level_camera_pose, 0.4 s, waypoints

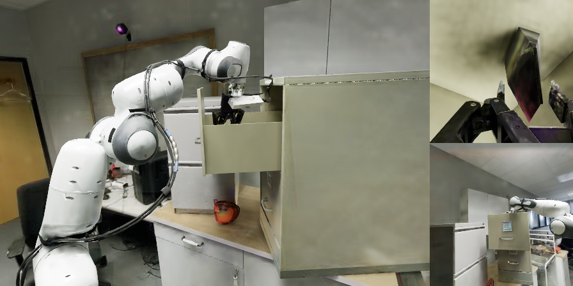R 36 188 939, -17 95 27, -86 -1 -51, 54. Camera 752, -1 24 97, 100 5 0
R509547485483595527414499449054

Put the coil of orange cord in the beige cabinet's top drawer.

R510541484485595527414501450054
